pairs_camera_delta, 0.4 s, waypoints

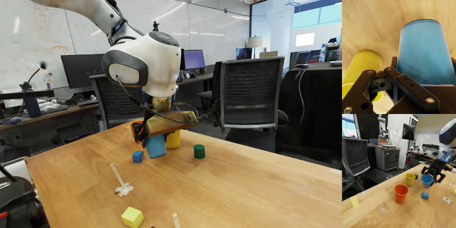R -59 99 585, -13 77 62, -90 18 -40, 73. Camera 331, -10 -95 -29

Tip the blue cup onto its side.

position x=+22 y=+2 z=-26 rotation rx=-29.9 ry=+9.8 rz=-9.7 grip=-40
